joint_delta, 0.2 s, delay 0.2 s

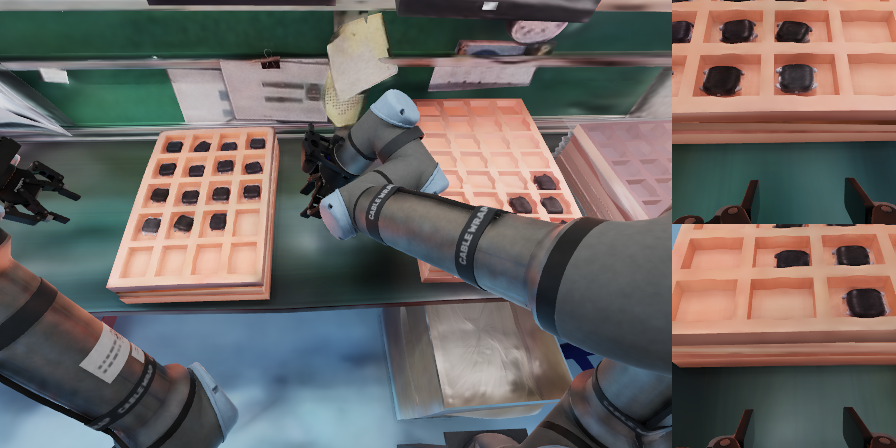R joints -57 -110 -106 -33 118 -52, 536 43 160, -1 56 -83, 100 1 0, 63. L joints -40 -120 -79 -99 68 144, 536 574 159, 0 -57 -82, -100 0 0, 62. Camera 82 -2 768, 54 -3 -84, -4 -100 2

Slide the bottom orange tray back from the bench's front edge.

R494578472471530510524 L531530539391498540526
